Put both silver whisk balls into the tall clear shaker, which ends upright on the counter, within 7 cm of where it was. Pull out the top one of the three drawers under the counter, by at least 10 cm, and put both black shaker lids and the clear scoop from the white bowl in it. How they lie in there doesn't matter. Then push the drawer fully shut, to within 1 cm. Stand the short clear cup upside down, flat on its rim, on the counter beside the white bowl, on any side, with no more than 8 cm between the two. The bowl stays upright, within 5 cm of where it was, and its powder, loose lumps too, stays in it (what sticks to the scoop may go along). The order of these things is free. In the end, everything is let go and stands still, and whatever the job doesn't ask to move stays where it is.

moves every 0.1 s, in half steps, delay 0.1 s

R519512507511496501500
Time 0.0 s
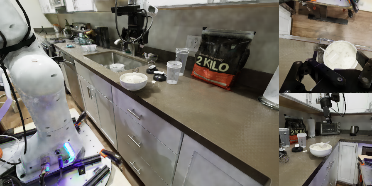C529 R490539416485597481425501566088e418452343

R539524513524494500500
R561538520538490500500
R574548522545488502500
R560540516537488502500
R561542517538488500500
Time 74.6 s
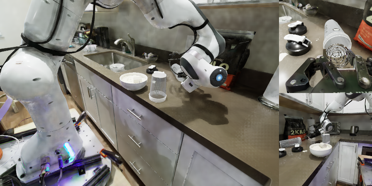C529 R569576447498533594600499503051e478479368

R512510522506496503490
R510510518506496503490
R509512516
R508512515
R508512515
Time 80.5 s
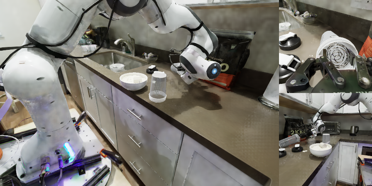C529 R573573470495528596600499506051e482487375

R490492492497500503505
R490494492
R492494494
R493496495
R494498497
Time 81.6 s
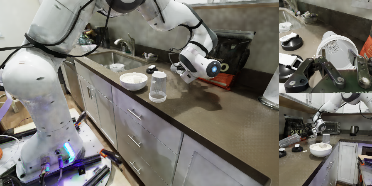C529 R571573468494530595600501506055e481485375

R503532492
R505538490
R506540492
R506540492
R507534496
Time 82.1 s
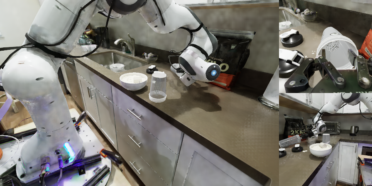C529 R571577466495531595600502505055e482486374

R506530497
R507526499
R507526499504498496500
R507526499504498496500
R507526499504498496500
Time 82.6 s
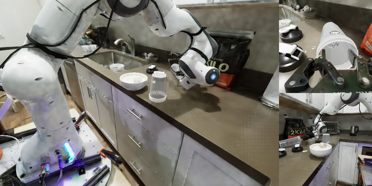C529 R571581465495531595600502505055e483488374

R508522500504498496500
R508516503504498496500
R508510503504498496500
R508506506506498495500
R508506506506498495500
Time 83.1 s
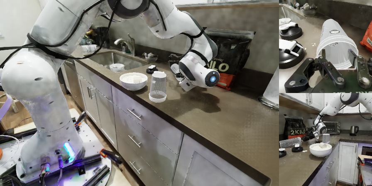C529 R571583464495532595600502505055e484489374

R508506506506498495500
R510504505506498497500
R511502506
R510502505
R507502505
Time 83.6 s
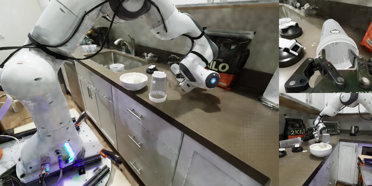C529 R571584464494530595600501506055e485490374

R503500503
hold
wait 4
R495492477
R492486456
R492478432
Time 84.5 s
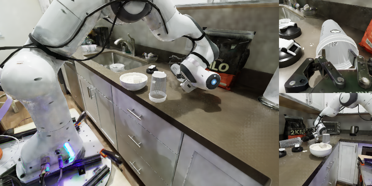C529 R572584464494529596600500506055e486491374

R489472413
R487472414
R485474421
R484482450488498492500
R484490471481500485500
